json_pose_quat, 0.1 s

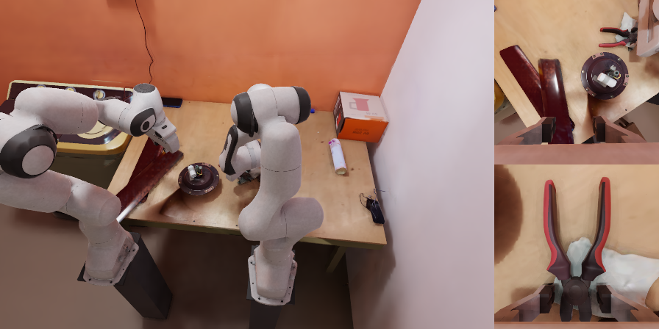R 401 -157 30, -1 0 -100, 80 -61 -1, 48. L 335 172 244, 1 1 -100, -55 -84 -2, 44. Camera -473 -244 1138, 64 5 -76, 10 -99 1
{"right": {"position": [0.401, -0.157, 0.030], "rotation": [0.002, -0.896, -0.444, 0.002], "gripper": 0.048}, "left": {"position": [0.335, 0.172, 0.244], "rotation": [0.008, -0.958, 0.286, -0.004], "gripper": 0.044}}

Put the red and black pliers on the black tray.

{"right": {"position": [0.403, -0.155, 0.022], "rotation": [0.000, -0.896, -0.443, 0.001], "gripper": 0.047}, "left": {"position": [0.337, 0.119, 0.216], "rotation": [0.002, -0.924, 0.381, -0.005]}}
